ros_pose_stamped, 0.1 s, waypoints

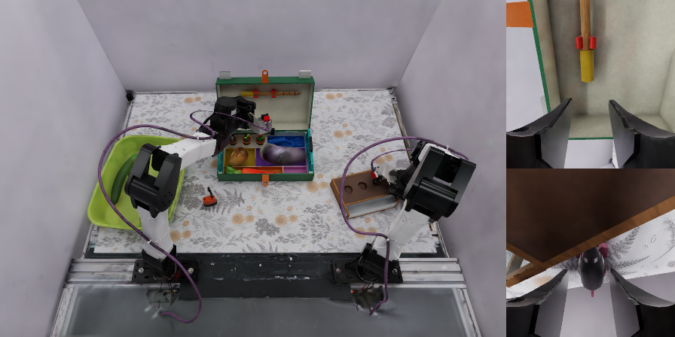R 246 -498 13, -3 -1 -100, 93 -37 -2, 42. L 520 78 189, 83 -44 -34, -37 1 -93, 40. Camera -209 11 972, 51 3 -86, 1 -100 -3
right_pose: {position: {x: 0.2458, y: -0.4975, z: 0.0131}, orientation: {x: -0.826, y: -0.563, z: 0.015, w: 0.002}}
right_gripper: {position: 0.0419}
left_pose: {position: {x: 0.5199, y: 0.0781, z: 0.1889}, orientation: {x: -0.479, y: 0.665, z: -0.513, w: 0.256}}
left_gripper: {position: 0.0402}

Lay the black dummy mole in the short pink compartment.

right_pose: {position: {x: 0.2508, y: -0.4939, z: 0.0186}, orientation: {x: -0.803, y: -0.596, z: -0.002, w: -0.004}}
left_pose: {position: {x: 0.5199, y: 0.0780, z: 0.1890}, orientation: {x: -0.479, y: 0.664, z: -0.516, w: 0.252}}
left_gripper: {position: 0.0396}
